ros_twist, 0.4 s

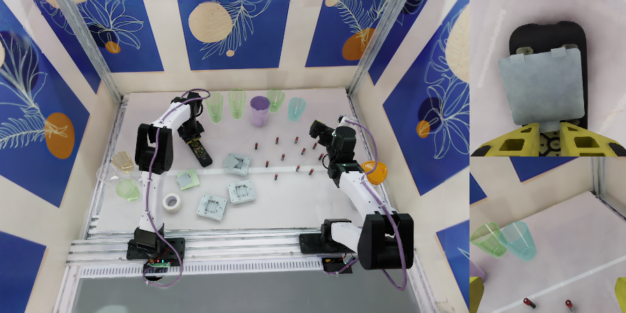R 367 -337 206, 93 -17 -34, -27 -92 -29, 93. L 454 201 35, 10 8 -99, 43 -90 -2, 13. Camera -203 24 971, 52 -1 -86, -3 -100 -1

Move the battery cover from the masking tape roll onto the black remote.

right_twist: {linear: {x: 0.000, y: 0.000, z: 0.000}, angular: {x: 0.00, y: 0.00, z: 0.00}}
right_gripper: {position: 0.093}
left_twist: {linear: {x: 0.003, y: 0.000, z: 0.002}, angular: {x: 0.00, y: 0.00, z: 0.00}}
left_gripper: {position: 0.000}
